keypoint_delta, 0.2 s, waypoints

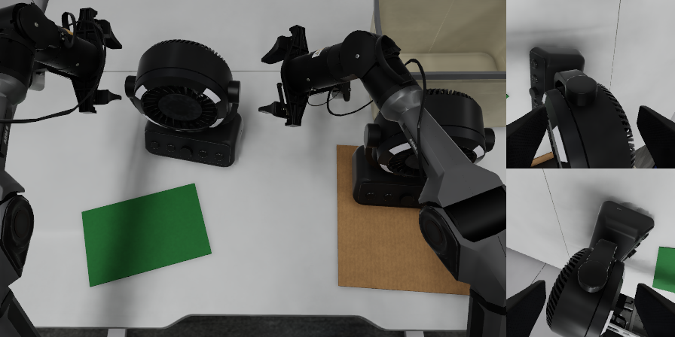R 19 632 490, -61 72 34, -6 38 -92, 84. L -256 609 505, 25 87 42, 1 -44 90, 85. Camera 854, -1 89 45, 100 2 0

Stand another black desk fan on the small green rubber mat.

R486511503498502495498497503 L492522507508508492499502480
